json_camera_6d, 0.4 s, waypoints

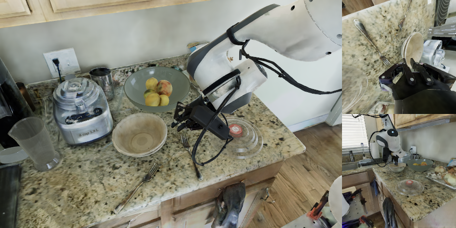R 22 43 838, -61 48 63, -77 -53 -35, 22. Camera 741, 0 -72 -69
{"arm": {"position": [0.022, 0.043, 0.838], "rotation": [-0.165, 0.698, -0.696, -0.772, -0.531, -0.349], "gripper": 0.022}}

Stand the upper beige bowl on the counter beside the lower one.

{"arm": {"position": [-0.014, 0.072, 0.876], "rotation": [-0.167, 0.701, -0.694, -0.776, -0.527, -0.346], "gripper": 0.022}}
